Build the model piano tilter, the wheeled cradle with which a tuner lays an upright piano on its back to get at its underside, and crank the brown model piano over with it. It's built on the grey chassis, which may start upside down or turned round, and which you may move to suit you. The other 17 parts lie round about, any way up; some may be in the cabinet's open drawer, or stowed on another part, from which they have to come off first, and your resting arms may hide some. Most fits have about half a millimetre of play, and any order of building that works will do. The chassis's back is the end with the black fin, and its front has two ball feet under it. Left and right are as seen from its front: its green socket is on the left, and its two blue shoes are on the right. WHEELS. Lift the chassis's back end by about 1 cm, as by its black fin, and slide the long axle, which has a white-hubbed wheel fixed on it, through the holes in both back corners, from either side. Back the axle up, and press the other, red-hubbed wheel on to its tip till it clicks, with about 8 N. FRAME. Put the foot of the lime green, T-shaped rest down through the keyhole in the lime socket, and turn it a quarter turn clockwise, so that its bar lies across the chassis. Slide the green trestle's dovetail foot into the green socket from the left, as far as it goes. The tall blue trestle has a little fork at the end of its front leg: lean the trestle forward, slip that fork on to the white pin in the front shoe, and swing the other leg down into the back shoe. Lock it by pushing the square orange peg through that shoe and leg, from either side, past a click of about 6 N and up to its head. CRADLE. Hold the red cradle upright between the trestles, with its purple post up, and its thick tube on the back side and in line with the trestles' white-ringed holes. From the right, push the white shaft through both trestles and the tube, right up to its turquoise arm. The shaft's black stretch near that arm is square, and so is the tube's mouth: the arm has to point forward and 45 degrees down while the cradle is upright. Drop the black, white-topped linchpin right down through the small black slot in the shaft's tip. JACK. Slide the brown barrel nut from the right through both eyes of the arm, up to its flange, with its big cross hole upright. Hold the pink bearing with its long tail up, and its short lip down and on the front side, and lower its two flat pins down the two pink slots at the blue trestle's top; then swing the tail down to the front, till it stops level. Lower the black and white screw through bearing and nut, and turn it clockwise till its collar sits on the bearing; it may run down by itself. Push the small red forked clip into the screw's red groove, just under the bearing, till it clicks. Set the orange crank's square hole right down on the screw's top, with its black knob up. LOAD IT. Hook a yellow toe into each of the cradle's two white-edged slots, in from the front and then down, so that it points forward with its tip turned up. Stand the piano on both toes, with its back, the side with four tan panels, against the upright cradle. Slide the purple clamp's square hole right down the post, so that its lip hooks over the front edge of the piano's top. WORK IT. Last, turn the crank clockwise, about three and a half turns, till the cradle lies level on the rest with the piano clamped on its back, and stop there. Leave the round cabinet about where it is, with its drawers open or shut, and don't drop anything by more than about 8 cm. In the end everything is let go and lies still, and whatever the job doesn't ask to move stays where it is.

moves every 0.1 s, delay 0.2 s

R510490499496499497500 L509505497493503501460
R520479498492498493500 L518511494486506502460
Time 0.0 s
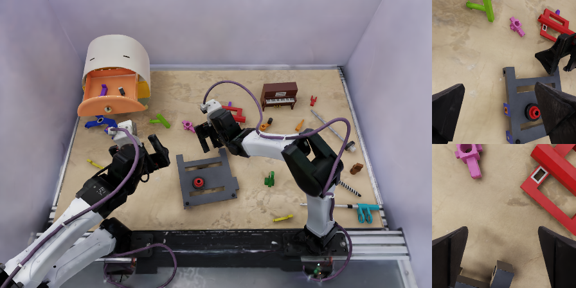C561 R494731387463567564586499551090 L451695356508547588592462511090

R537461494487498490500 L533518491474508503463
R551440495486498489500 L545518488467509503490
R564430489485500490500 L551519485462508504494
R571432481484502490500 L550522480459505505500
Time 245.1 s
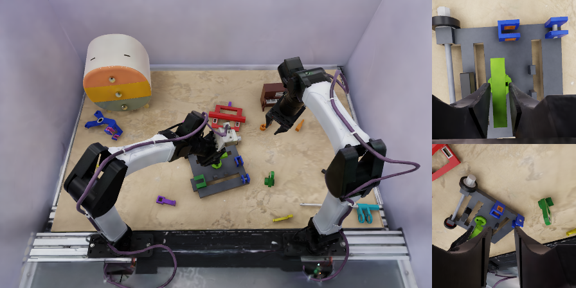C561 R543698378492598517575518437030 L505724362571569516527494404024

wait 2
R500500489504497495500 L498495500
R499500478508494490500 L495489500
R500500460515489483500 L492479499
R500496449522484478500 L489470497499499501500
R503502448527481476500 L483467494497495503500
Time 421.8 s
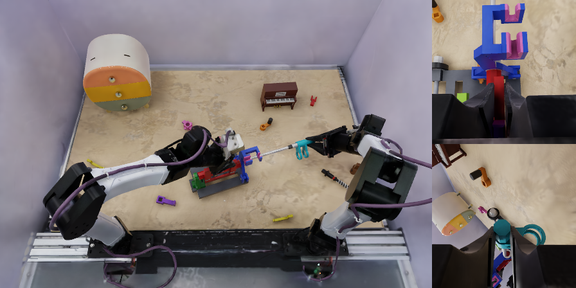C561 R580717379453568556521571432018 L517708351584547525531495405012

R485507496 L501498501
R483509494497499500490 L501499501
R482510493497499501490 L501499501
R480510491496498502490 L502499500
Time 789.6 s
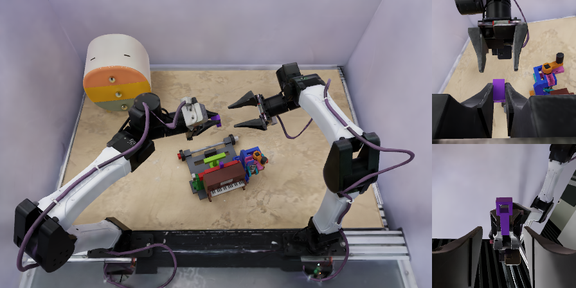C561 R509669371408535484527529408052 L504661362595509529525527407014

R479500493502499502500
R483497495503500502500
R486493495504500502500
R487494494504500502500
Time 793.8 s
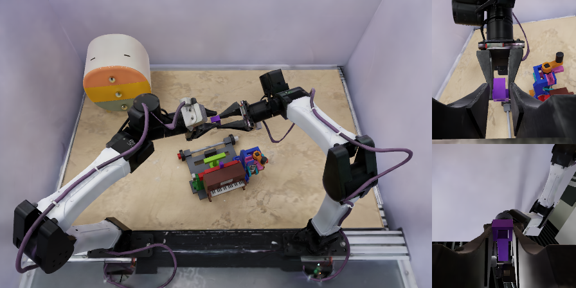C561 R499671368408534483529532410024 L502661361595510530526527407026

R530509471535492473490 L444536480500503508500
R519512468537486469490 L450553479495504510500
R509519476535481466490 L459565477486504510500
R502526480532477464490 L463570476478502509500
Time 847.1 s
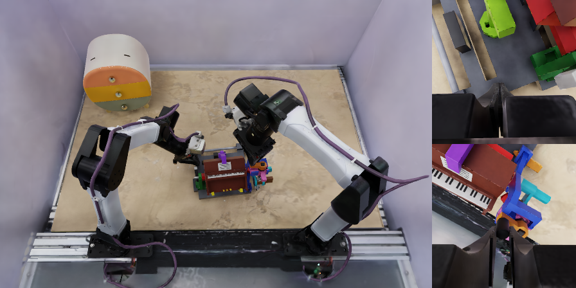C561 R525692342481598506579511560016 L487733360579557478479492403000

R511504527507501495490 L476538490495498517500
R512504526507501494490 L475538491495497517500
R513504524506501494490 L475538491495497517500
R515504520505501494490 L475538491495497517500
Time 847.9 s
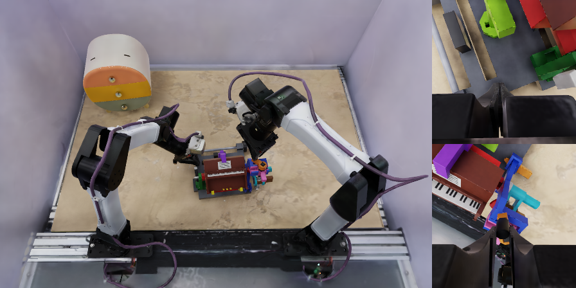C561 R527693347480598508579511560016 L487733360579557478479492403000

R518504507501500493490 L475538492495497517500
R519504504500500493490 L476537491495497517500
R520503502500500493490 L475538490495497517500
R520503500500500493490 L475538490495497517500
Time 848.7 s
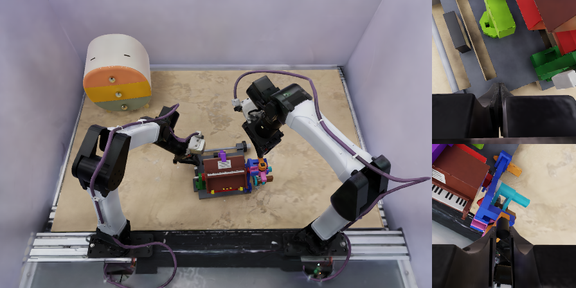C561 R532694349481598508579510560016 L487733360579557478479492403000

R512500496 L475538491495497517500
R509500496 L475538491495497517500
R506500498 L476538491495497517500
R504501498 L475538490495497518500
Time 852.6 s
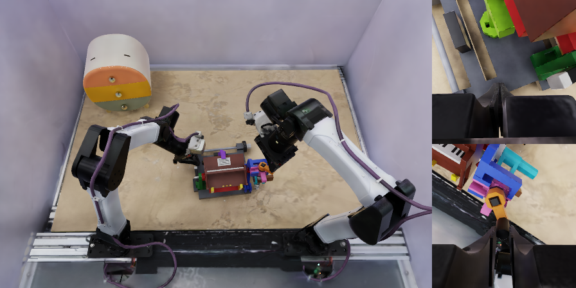C561 R539692336481598507579511560016 L487733360580556478478492403000

R487500497502501502490 L474538491495497518500
R486500498502502503490 L475538491495497518500
R485499498502502503490 L475538491495497518500
R483499499502502503490 L475538491495497518500
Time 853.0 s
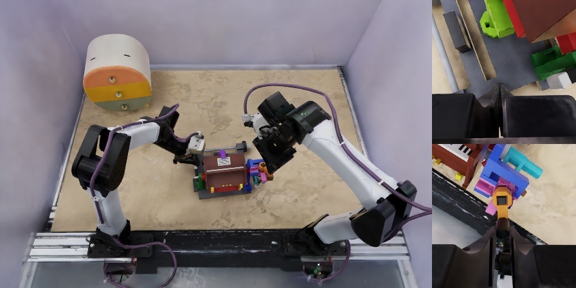C561 R538692334481598508579511561016 L487733360580556478478492403000

R481499500502501504490 L475538491495497518500
R480499501503501504490 L475538491495497518500
R479499503503501505490 L474538491495497518500
R478498504503501505490 L475538491495497518500
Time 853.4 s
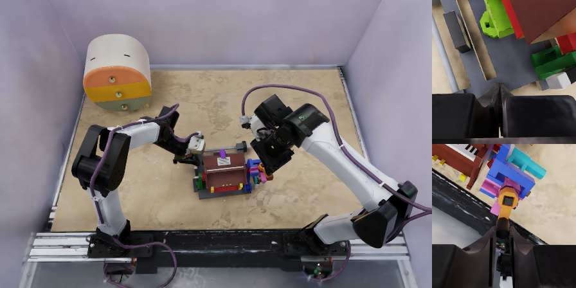C561 R536692333481598509579509561016 L487733360580556478478492403000

R477498505503501506490 L475538491495497518500
R476498506504502506490 L475538491495497518500
R474498508504501506490 L474538491495497518500
R473498509504501506490 L475538491495497518500
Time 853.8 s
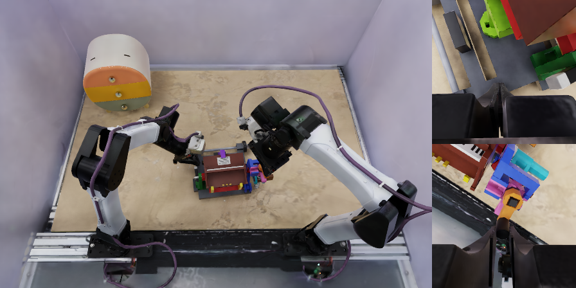C561 R535692333482598511579508561016 L487733360580556478478492403000

R472498511504501507490 L475538491495497518500
R470498513505501507490 L475538491495497518500
R469498514505501507490 L475538491495497518500
R467498515505501507490 L475538491495497518500
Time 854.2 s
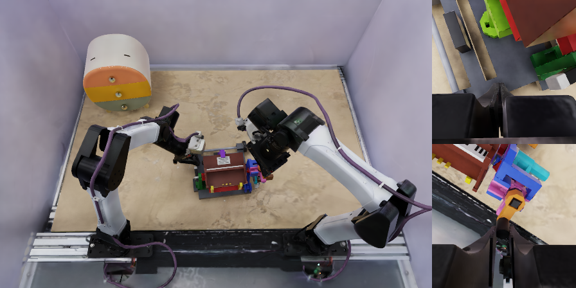C561 R534692332483598512579506561016 L487733360580556478478492403000

R467498517505501508490 L475538491495497518500
R467498519505502508490 L475538491495497518500
R468498521506502508490 L475538491495497518500
R468498523507501507490 L474538491495497518500
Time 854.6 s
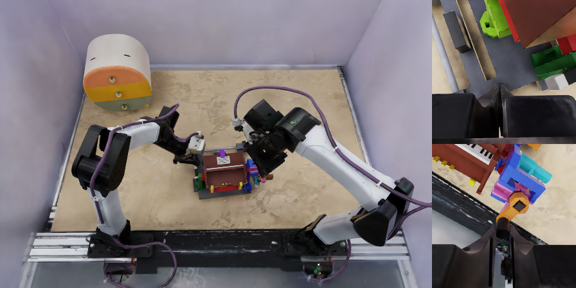C561 R532692332483598513579506561016 L487733360580556478478492403000

R468498524507501507490 L474538491495497518500
R469499526508501507490 L475538491495497518500
R470499528509501507490 L475538491495497518500
R471499528509501507490 L475538491495497518500
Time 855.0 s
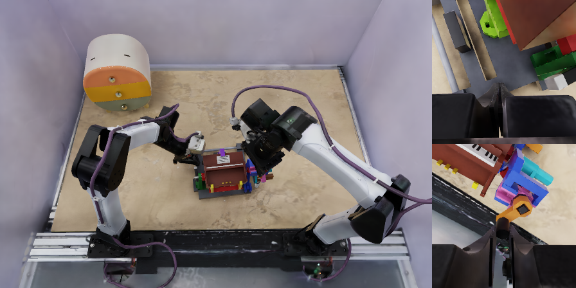C561 R530692333484598512579506560016 L487733360580556478478492403000

R471499531509501506490 L475538491495497518500
R472499534510502506490 L474538491495497518500
R474499534510502506490 L474538491495497518500
R477500535511502505490 L475538491495497518500
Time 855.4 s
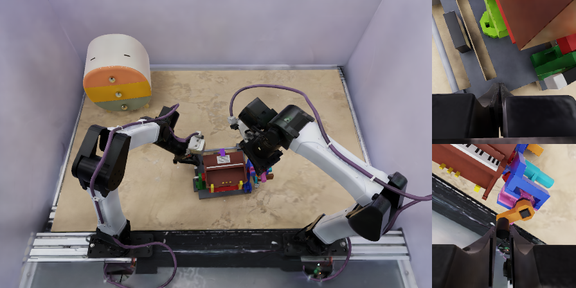C561 R529692334484598512579506560016 L487733360580556478478492403000

R479500536512502505490 L475538491495497518500
R479500537512501504490 L475538491495497518500
R481500538512501504490 L475538491495497518500
R483501540512501503490 L474538491495497518500
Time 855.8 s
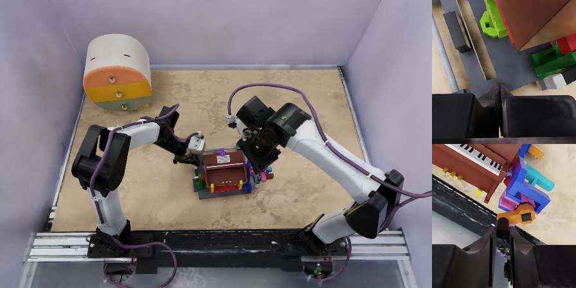C561 R528692335483598512579506560016 L487733360580556478478492403000

R485501540512501503490 L475538491495497518500
R488501541512502502490 L475538491495497518500
R492501541512502501490 L475538491495497518500
R493502541512502500490 L475538491495497518500
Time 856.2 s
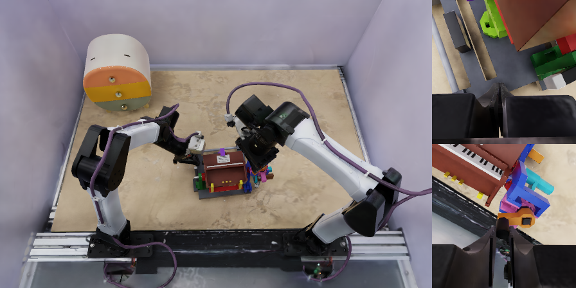C561 R527692336483598512579507561016 L487733360580556478478492403000

R496502541513502500490 L474538491495497518500
R499502541513502499490 L475538491495497518500
R501503541513502498490 L475538491495497518500
R504503539512502497490 L475538491495497518500
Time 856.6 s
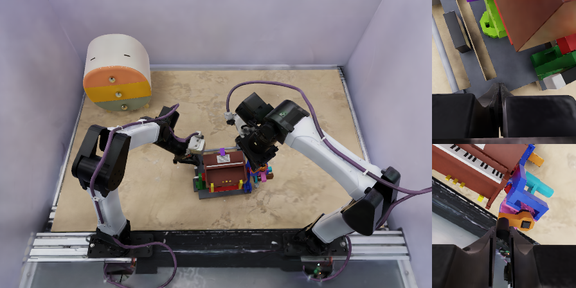C561 R526692337481597512579508561016 L487733360580556478478492403000

R507504536511501497490 L474538491495497518500
R509503535510502497490 L475538491495497518500
R511503533510502497490 L475538491495497518500
R511504530510502496490 L475538491495497518500
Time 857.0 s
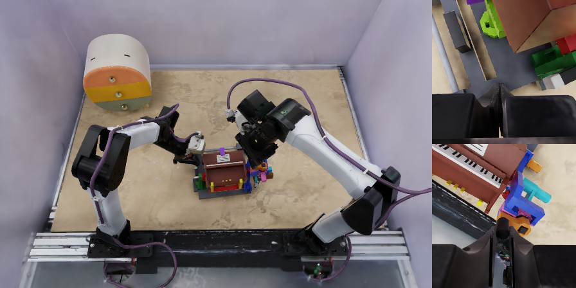C561 R526692340478597513579510561016 L487733360580556478478492403000

R510504527509501495490 L474538491495497518500
R510504525509502495490 L475538491495497518500
R510504523509502494490 L475538491495497518500
R510504522508502494490 L475538491495497518500
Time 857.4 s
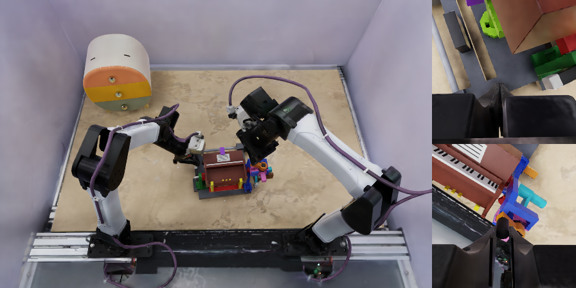C561 R526692342476596515578510561016 L487733360580556478478492403000

R509504521508502494490 L474538491495497518500
R509504520507502494490 L474538491495497518500
R509503519507503495490 L475538491495497518500
R508503518506503495490 L475538491495497518500
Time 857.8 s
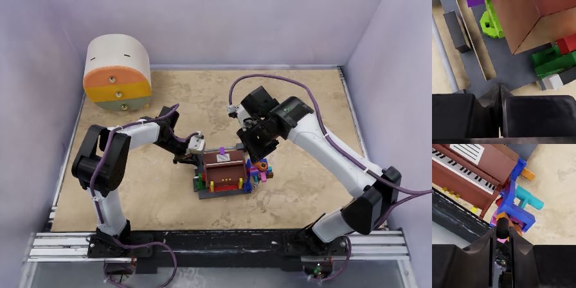C561 R526692343476596516578509562016 L487733360580556478478492403000

R507503515506502495490 L475538491495497518500
R502502510503501497490 L475538491495497518500
R495502505 L475538491495497518500
R494502504 L475538491495497518500
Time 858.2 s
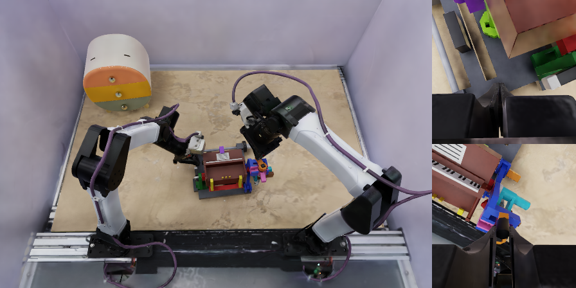C561 R530693347482596521580501560016 L487733360580556478478492403000

R493502504 L475538491495497518500
R496501505501499501490 L475538491495497518500
R499501506502500502490 L475538491495497518500
R499501506 L475538491495497518500
R501502506 L474538491495497518500
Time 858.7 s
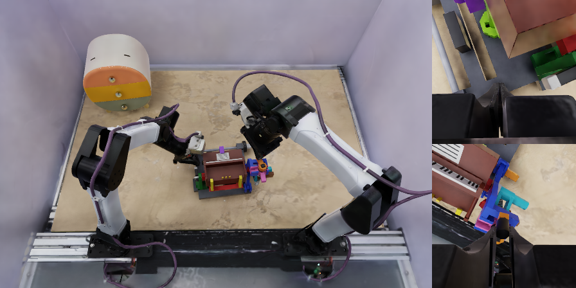C561 R530693347482596521580501560016 L487733360580556478478492403000

R503502504502500501490 L475538491495497518500
R505501503 L475538491495497518500
R506501502502499500490 L474538491495497518500
R506502500 L475538491495497518500
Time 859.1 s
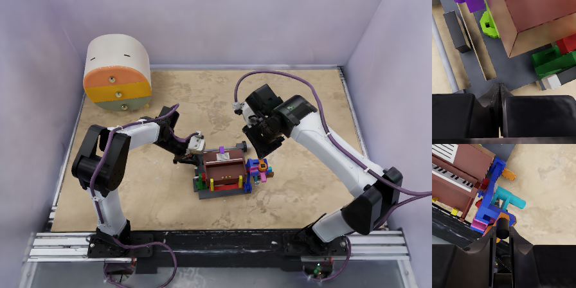C561 R532693348483596522581501559016 L487733360580556478478492403000

R506502500 L475538491495497518500
R504502500 L474538491495497518500
R504501500502499500490 L475538491495497518500
R503501500503499501490 L475538491495497518500
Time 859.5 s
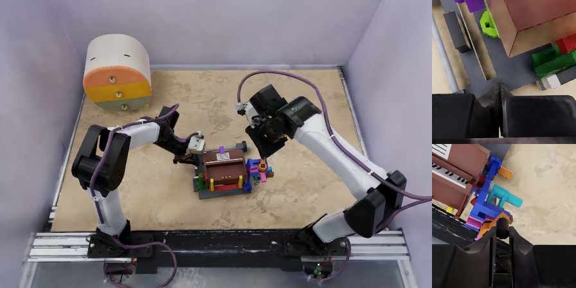C561 R534693348483596523580500559016 L487733360580556478478492403000

R503500499503499502490 L475538491495497518500
R504500498504499502490 L475538491495497518500
R502500499503499502490 L474538491495497518500
L475538491495497518500
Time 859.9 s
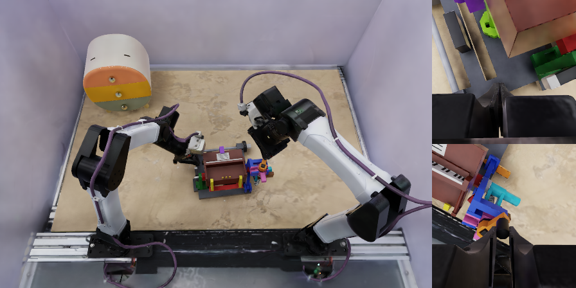C561 R535693347482595525580500560016 L487733360580556478478492403000

L475538491495497518500
R497501502 L474538491495497518500
R497501502 L474538491495497518500
R497500502 L475538491495497518500
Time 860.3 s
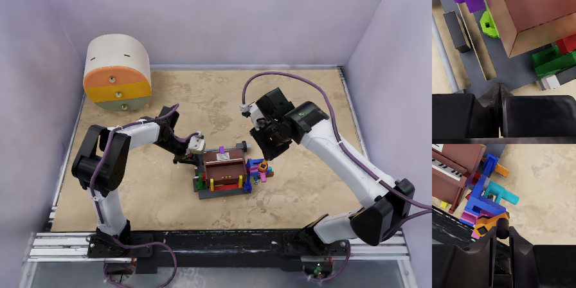C561 R536693347482595526580499560016 L487733360580556478478492403000

R498501501 L475538491495497518500
R498501501 L475538491495497518500
R497499502 L475538491495497518500
R497498502 L475538491495497518500
R497499502501500501514 L475538491495497518500
R496500503501500501514 L475538491495497518500
R496500503501500501513 L475538491495497518500
R491497505502500504500 L475538491495497518500
R488494506503500506500 L475538491495497518500
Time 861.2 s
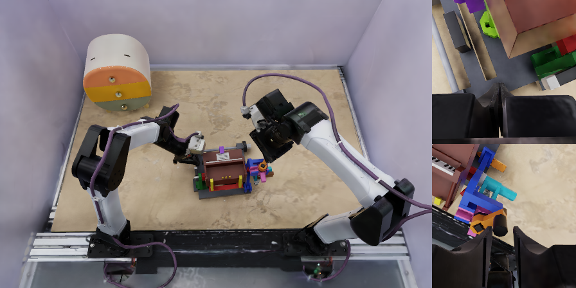C561 R538694346486596524580497560028 L487733360580556478478492403000

R486493506503500507500 L475538491495497518500
R486494506503499507500 L475538491495497518500
R487494506503499507500 L475538491495497518500
R489494505502500506500 L474538491495497518500
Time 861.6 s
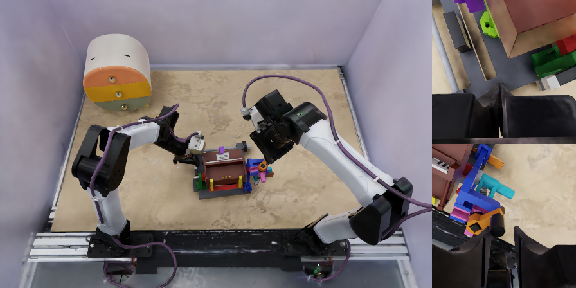C561 R539695346487596524580496560029 L487733360580556478478492403000

R491495503501500505500 L475538491495497518500
R494495501501500503500 L475538491495497518500
R496496501 L475538491495497518500
R498496501 L475538491495497518500
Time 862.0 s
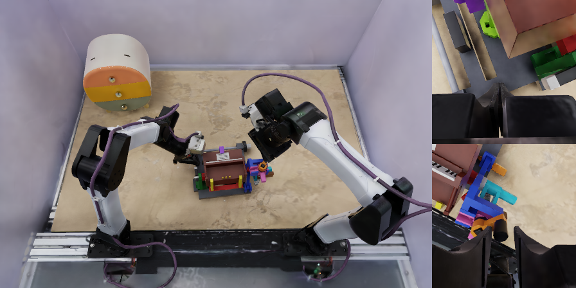C561 R537694347483595526580498560029 L487733360580556478478492403000

R500498500 L475538491495497518500
L475538491495497518500
L475538491495497518500
L475538491495497518500
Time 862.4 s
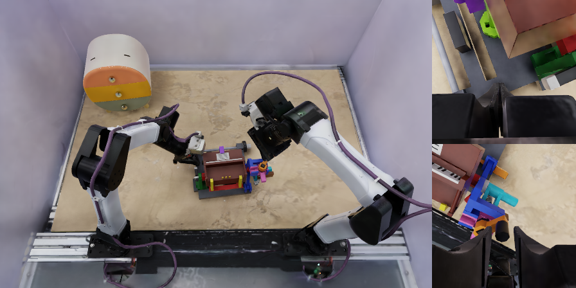C561 R536693347482595527580499560029 L487733360580556478478492403000

R502494497 L475538491495497518500
R504488495 L474538491495497518500
R505477492499499500500 L475538491495497518500
R506469489 L475538491495497518500
R499458487495493503500 L475538491495497518500
R491451486492488505500 L475538491495497518500
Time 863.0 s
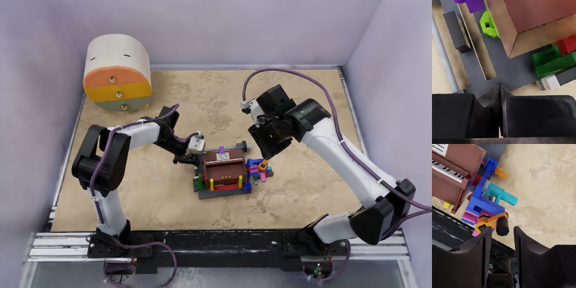C561 R536689348481594528580499560029 L487733360580556478478492403000

R497472495482487512472 L474538491495497518500
R508498501472487517472 L474538491495497518500
R526531505469494518482 L475538491495497518500
R529545505471498520500 L475538491495497518500
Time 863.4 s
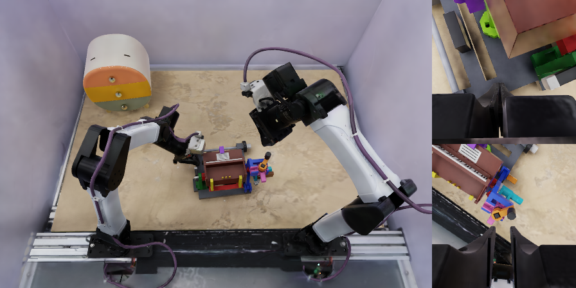C561 R533673349468592525576509564010 L487733360580556478478492403000

R521544500479498520500 L475538491495497518500
R515538501486499520500 L475538491495497518500
R513536508491501521500 L475538491495497518500
R515538511493504522500 L475538491495497518500
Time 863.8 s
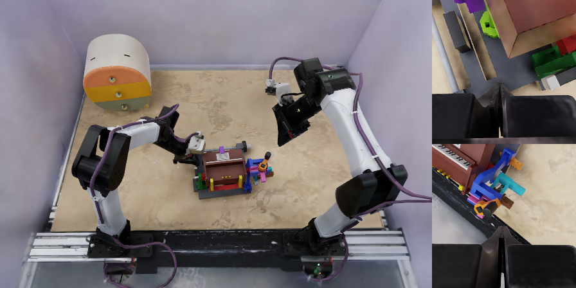C561 R544683352455589502576537553000 L487733360580556478478492403000

R522549516493507526500 L475538491495497518500
R526558520495510530500 L475538491495497518500
R523567521500508534500 L474538491495497518500
R518572521506506537500 L475538491495497518500
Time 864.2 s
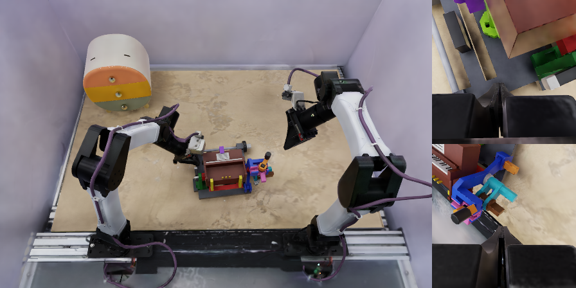C561 R552695356440580499573555541000 L487733360580556478478492403000

R491563511515492532500 L475538491495497518500
R468554503522481527500 L475538491495497518500
R455533496525475518500 L475538491495497518500
R451518492524474513500 L474538491495497518500
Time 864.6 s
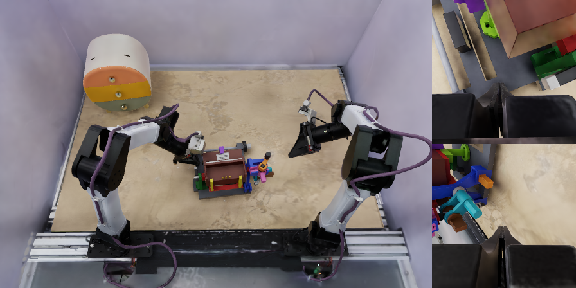C561 R559720361419558503555575537000 L487733360580556478478492403000

R456511489519477510500 L475538491495497518500
R460511486515479508500 L475538491495497518500
R465513485509484507500 L475538491495497518500
R468515484504489506500 L474538491495497518500
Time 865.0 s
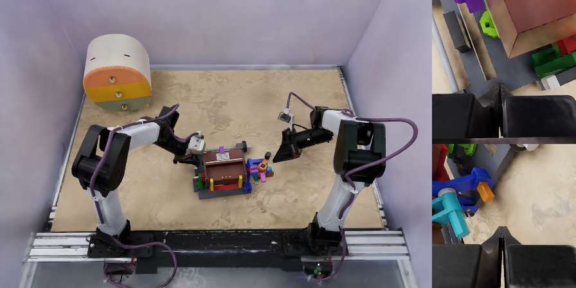C561 R548726360415553494539568562000 L487733360580556478478492403000

R475513486501494506500 L475538491495497518500
R480511488499497506500 L475538491495497518500
R486507490497499506500 L475538491495497518500
R490504490496500505500 L475538491495497518500
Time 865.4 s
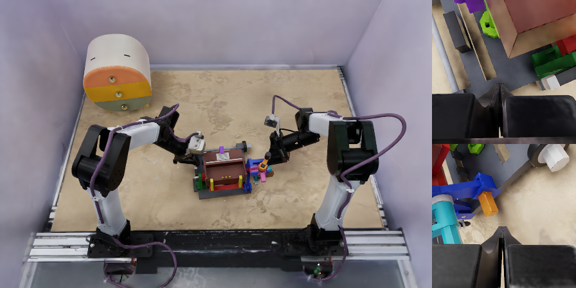C561 R540730358416553489530562572000 L487733360580556478478492403000

R492502489494500505500 L475538491495497518500
R493501487494500505500 L474538491495497518500
R493500486494499505500 L474538491495497518500
R493500486494499505500 L475538491495497518500
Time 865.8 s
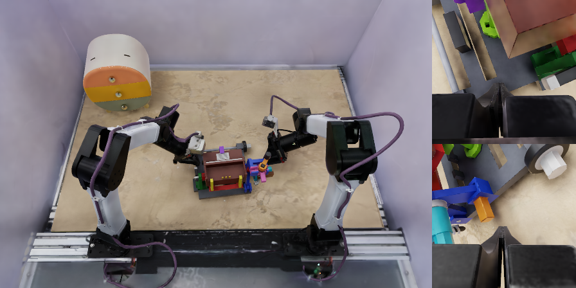C561 R539731359416553490529561574000 L487733360580556478478492403000

R494500487494499504500 L475538491495497518500
R496500490495499503500 L475538491495497518500
R498499494497500502500 L475538491495497518500
R500499497 L475538491495497518500
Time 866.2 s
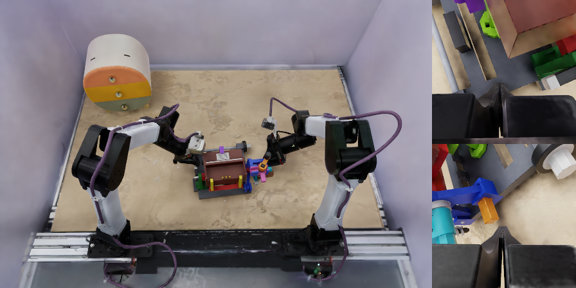C561 R538732356414550488527564572000 L487733360580556478478492403000

L475538491495497518500
L475538491495497518500
L474538491495497518500
L475538491495497518500
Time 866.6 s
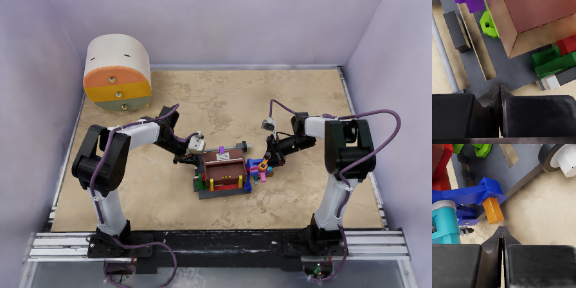C561 R537731355413548487526567570000 L487733360580556478478492403000

L475538491495497518500
L475538491495497518500
L474538491495497518500
L474538491495497518500
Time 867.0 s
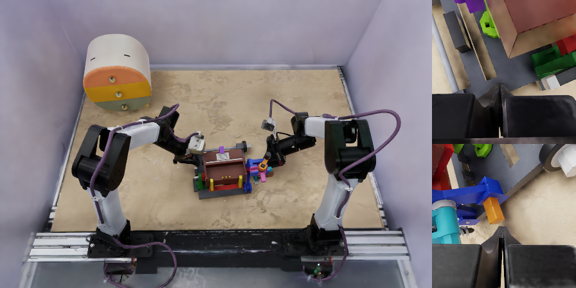C561 R537731355413548486526567570000 L487733360580556478478492403000

R499500500 L475538491495497518500
R497499500499500499500 L475538491495497518500
R496499499 L475538491495497518500
R495499499498500499500 L475538491495497518500
R492497498498500501500 L477537491495498517500
R491495498498500502500 L478536491495498516500
R489493498498500504500 L480535492496498515500
R488492498498500505500 L482535493496498515500
